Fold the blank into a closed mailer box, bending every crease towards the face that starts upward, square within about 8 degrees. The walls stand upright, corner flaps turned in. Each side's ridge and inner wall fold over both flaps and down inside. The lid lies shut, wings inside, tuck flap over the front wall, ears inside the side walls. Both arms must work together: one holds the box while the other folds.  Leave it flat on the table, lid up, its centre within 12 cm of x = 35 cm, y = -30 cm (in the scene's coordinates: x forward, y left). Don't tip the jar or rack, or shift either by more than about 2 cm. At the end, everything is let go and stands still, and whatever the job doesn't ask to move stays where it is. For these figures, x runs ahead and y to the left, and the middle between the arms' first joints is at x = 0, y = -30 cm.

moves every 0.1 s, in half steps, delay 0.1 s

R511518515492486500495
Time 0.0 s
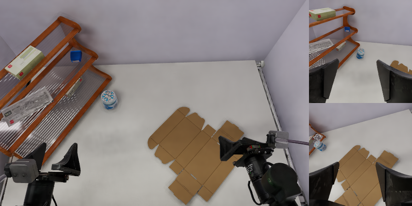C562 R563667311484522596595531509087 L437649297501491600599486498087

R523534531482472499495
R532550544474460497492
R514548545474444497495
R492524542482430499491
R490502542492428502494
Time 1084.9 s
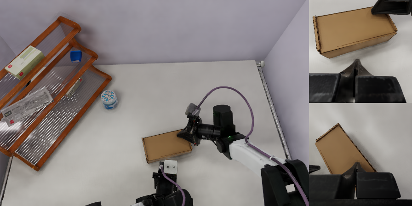C562 R524712328413543526537520591000 L514719298509535593600495492000

L483488487
L482492491
L484492493
L484492493
L484492493
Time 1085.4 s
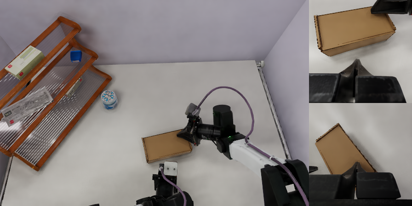C562 R524712328413543526537520591000 L514719297509535593600495492000

L486492493
L492494496
L496500496
L498504498
L498504498
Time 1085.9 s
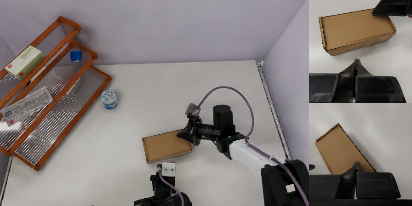C562 R524712328413543526537520591000 L513717297509534594600494492000

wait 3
R500496500
R500494500
R500490500
R500488500
R500486500498500500500
R500482502
R500480504
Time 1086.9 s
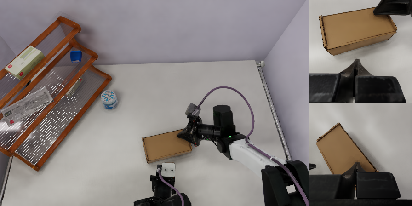C562 R524712327414544525537521590000 L513717296509535593600495492000

R500476506
R498466508
R497454512
R497444514506500502500
R495434518510500502500
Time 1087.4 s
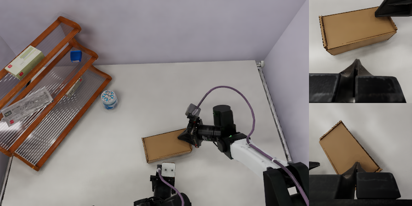C562 R525712325414546523538525589000 L513717296509535593600495492000

R495430520512500503500
R495432518512500503500
R511440513510500504500
R528448509510500504500
R544452506510500504500
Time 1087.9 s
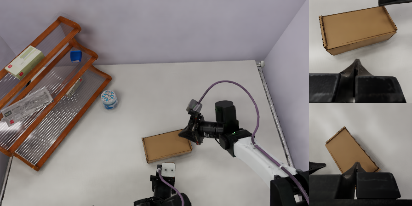C562 R525704325415546524538525589000 L513717296509535593600495492000

R552450506512498505500
R550448504512494507500
R546448500514492507500
R548456494514492509500
R553464486516492511500
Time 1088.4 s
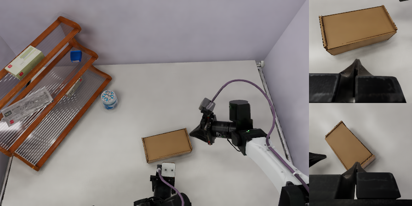C562 R536701325416548526542526587000 L513717296509535593600495492000

R549470484515490513500
R545476482513492513500
R533484477512490511500
R517486481510490510500
R513488481510490510500
